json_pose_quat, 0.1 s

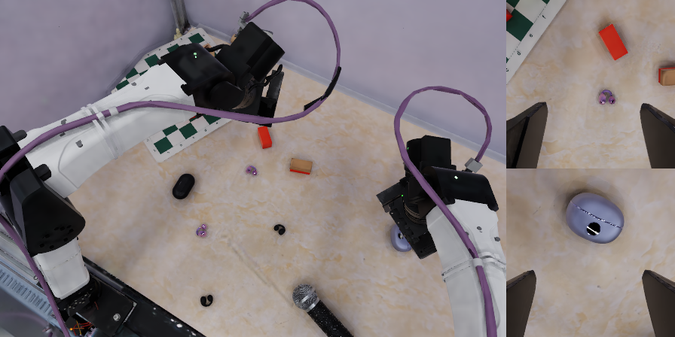R 433 -204 100, 27 -34 -90, -60 -79 12, 87. L 462 186 195, 58 14 -81, 24 -97 0, 74. Camera 142 -5 753, 35 19 -92, 49 -87 1
{"right": {"position": [0.433, -0.204, 0.100], "rotation": [0.124, 0.927, -0.301, 0.187], "gripper": 0.087}, "left": {"position": [0.462, 0.186, 0.195], "rotation": [0.035, -0.943, -0.114, -0.310], "gripper": 0.074}}

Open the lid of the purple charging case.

{"right": {"position": [0.436, -0.214, 0.087], "rotation": [0.194, 0.864, -0.401, 0.234], "gripper": 0.086}, "left": {"position": [0.464, 0.186, 0.194], "rotation": [0.037, -0.943, -0.115, -0.312], "gripper": 0.075}}
